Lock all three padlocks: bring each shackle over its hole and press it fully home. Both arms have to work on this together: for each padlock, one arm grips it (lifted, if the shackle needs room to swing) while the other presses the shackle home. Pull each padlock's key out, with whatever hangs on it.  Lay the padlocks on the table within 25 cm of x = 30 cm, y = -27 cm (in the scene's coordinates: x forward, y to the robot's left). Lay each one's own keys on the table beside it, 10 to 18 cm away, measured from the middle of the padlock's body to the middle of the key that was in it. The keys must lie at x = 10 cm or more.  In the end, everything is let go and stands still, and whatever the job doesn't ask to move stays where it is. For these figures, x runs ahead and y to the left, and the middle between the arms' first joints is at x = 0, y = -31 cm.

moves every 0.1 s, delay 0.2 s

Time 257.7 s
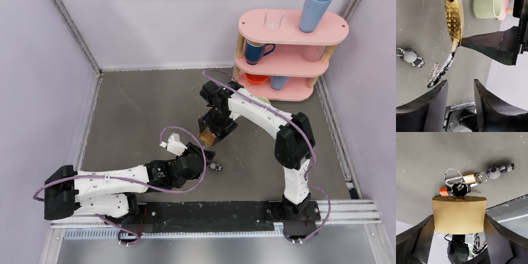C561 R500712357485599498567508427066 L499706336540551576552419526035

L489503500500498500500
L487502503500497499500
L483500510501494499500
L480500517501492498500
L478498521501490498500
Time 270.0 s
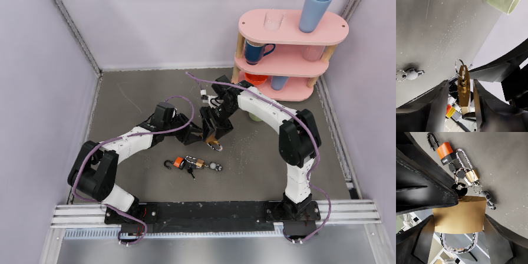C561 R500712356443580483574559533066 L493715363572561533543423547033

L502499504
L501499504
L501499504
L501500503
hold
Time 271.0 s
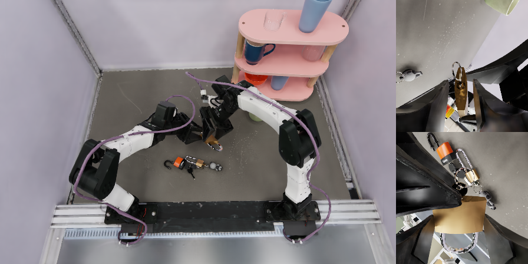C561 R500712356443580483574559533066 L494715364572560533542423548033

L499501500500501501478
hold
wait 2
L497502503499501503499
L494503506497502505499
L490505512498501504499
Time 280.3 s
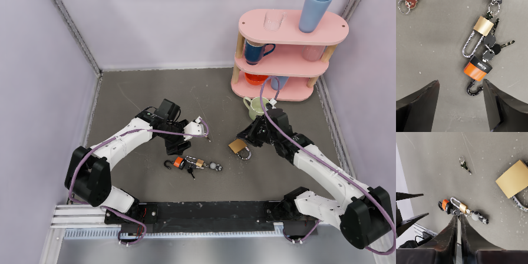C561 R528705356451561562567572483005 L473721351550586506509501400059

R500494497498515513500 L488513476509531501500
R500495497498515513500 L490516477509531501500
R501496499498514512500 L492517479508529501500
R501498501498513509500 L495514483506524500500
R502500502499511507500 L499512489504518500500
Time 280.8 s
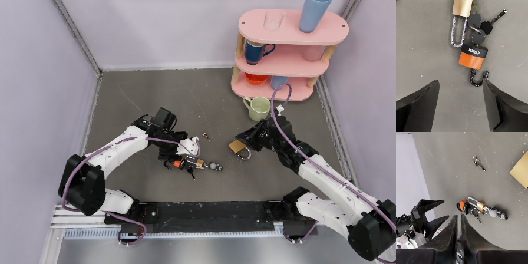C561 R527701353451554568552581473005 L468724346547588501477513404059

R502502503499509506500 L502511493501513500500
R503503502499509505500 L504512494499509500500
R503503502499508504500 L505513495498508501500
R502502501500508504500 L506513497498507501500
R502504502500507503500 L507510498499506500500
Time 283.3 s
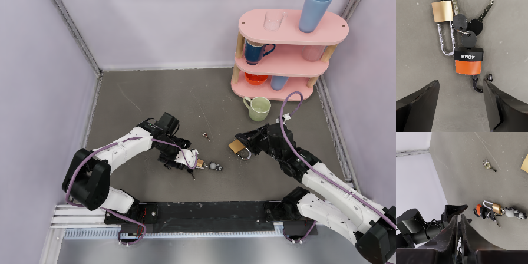C561 R528698352456549575536587465005 L469730344545589494456516412059

hold
L501505498498500501494
L503511495497501502494
L503518496494501503495
L504523497492501505500
L503520498493500505500
L503516500494500504500
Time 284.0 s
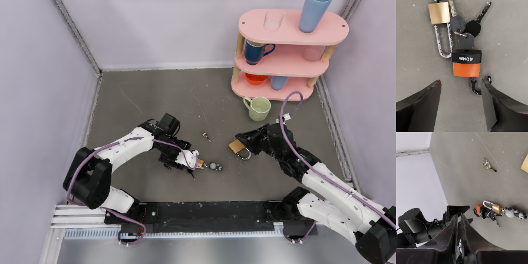C561 R528698352456549575536587465005 L469731344544589492455515412054

L504511502496500503500
L503511503496500503500
L504510504496500503500
L505505505
L505504506498499501500
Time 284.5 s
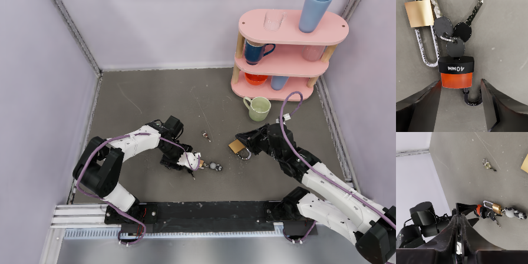C561 R528698352456549575536587465005 L469740341539591483454503411054

L504505505498499502500
L504505505
L505503505498500501500
L504502505
L505500505
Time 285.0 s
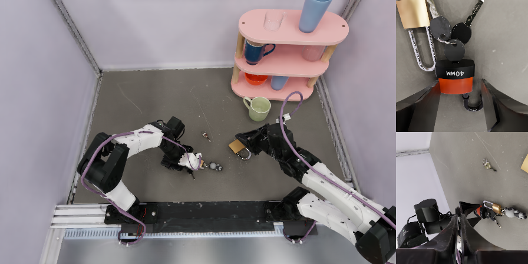C561 R528698352456549575536587465005 L469742341537591481454500411054

L504499505
L504498505
L504498505
L504498505
L504499504
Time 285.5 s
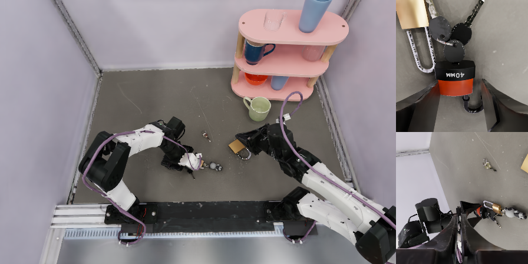C561 R528698352456549575536587465005 L469743341537591480454499411054

hold
hold
L499500498
hold
hold
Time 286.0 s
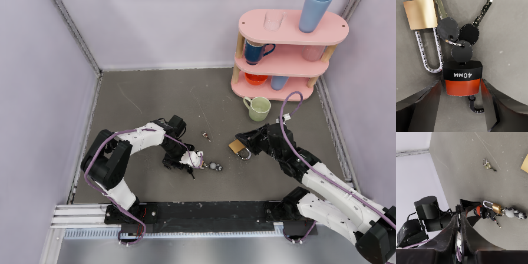C561 R528698352456549575536587465005 L470743343537591480454499411054

hold
hold
hold
L501500500500500500460
L501500500500500500460
L501499500500500500460
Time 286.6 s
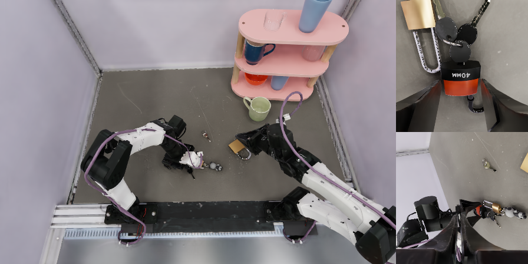C561 R528698352455549575536586465005 L469743343537591479454499411048

L501500501500500500460
L501500501500500500460
L501489501504500498490
L501477501509500495490
R498499497 L501472502506492496490
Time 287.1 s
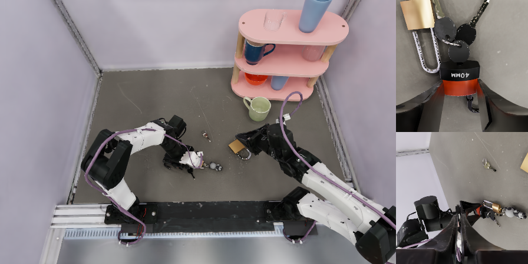C561 R528698352455549575536586465005 L470743343536591479454498411043

R496498495501500501500 L500470501502484497490
R494497492 L499476499495477500490
R494497492 L500480499491474502490
R496498493 L503477503491472501490
R497498494502503499500 L506475506492472501490
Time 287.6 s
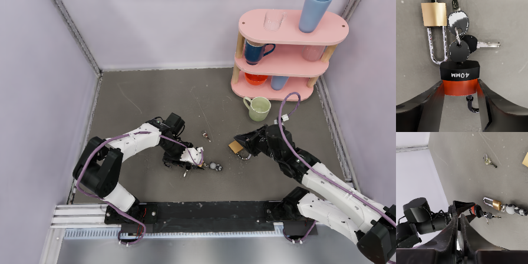C561 R526698350453549574537587466005 L470736343540590485465500406043

R497497494502503499500 L507477505492471501490
R498497495502503499500 L507478504491471501490
R498497495502504499500 L508480505491471502490
R498497496502504499500 L509481505491471502490
R497496495502504500500 L510482506491470502490
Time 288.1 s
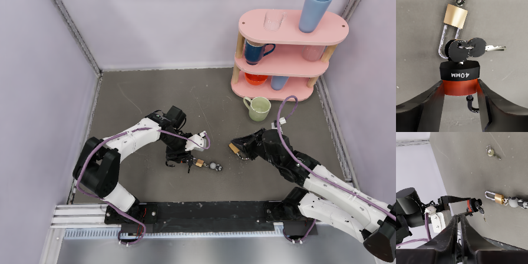C561 R523697346452548574537587468005 L473729344543590489496489401043

R498497497502504500500 L510485506490470503490
R498496497502504500500 L510486508490470503490
R497496497502504500500 L511486509491470504490
R496496496502504500500 L511487510492470504490
R496496497502504500500 L511486510492470504490
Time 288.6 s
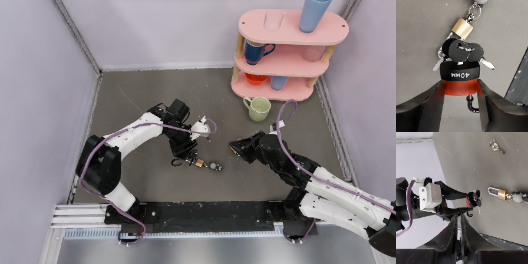C561 R520695343451546574536588469005 L477723346544589491528477407043

R496495498502504500500 L511487511492470504490
R496495499503504500500 L511487511492470503490
R495496499503504499500 L512488511492470503490
R494496499503504500500 L513488511492470503490
R493496501503505500500 L514489512492470504490
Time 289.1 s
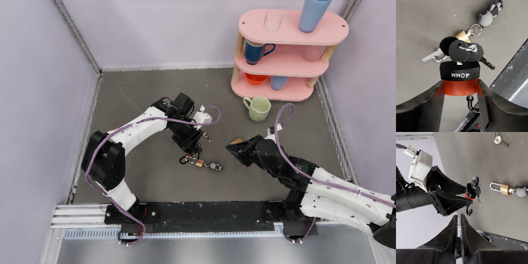C561 R518695340450545574535589470005 L482720348543590494557467425043

R492495502503505501500 L514489513493469504490
R491494504503505501500 L514489512493469504490
R490493506504504502500 L513489512493469503490
R490491509504504503500 L514489513493469503490
R489490510505504504500 L514489514493470503490
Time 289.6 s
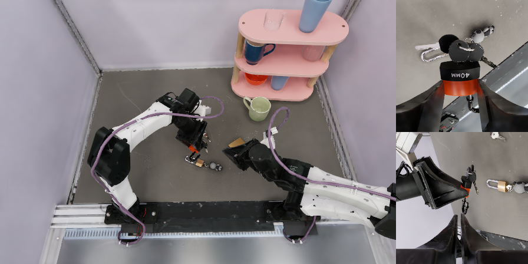C561 R515698338452547574538587470005 L488717350541591497579462452043

R489491511505503505500 L515489514493470503490
R490492511505503505500 L515489514493470503490
R491494512505503504500 L514490513494470503490
R494496512505503503500 L512491513495472503490
R496499511504503502500 L509492512496477503490
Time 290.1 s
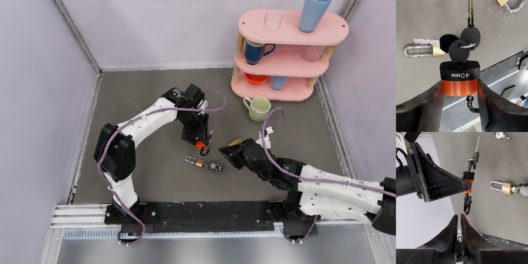C561 R511698339451545575536588471005 L494714353538592498591462485043

R496497511504502502500 L508493512498481502490
R496494512504502502500 L507493512499483502490
R495493512504502501500 L506493511499484502490
R494492511503501501500 L507493511499485502490
R494490509503501501500 L506493511500487501490
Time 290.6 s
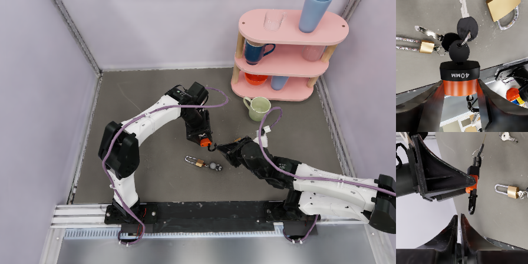C561 R509698342452543577534590472005 L497713354536593499593465510043

R495487508504501502500 L503494510502490501490
R494485506504500503500 L501495508503494501490
R495482506505500504500 L500495508504496500490
R495483506504500503500 L500495508505497500490
R496484505504500503500 L500495509505498500490
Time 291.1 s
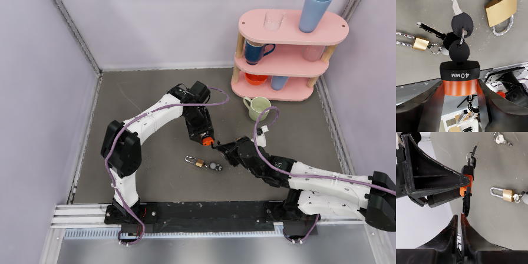C561 R509701343454545576537588470005 L499713355534594499592467522043

R496485505503500503500 L500495508505498500490
R497489503503500502500 L501494507504499499490
R498494502 L502494506504499498490
L502494504503500498490
L502495503502500498490
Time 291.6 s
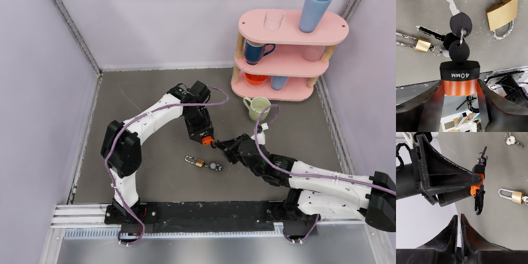C561 R508697344452541578534590473005 L498713356533595501592468523043

L501495501
L500495500
L500496500
L500496500
L500496500
L500496500
L500497500
hold
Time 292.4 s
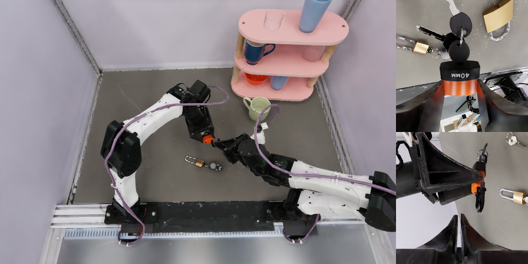C561 R507697345452541578534590474005 L499712357533594503591467523043

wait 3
R502502507499503499500
R503503513499505498500
R502505517498506497500
R502507518498506497500
R502506514498504498507
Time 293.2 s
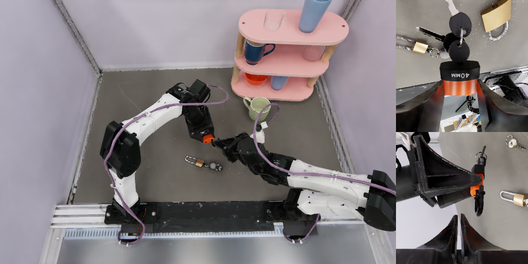C561 R507697347454542579535590473005 L499711357534594504591466523043

R502505511498503498507
R503507504498502499515
R504511499498500498511
R506516494497500497515
R508521492497499497509
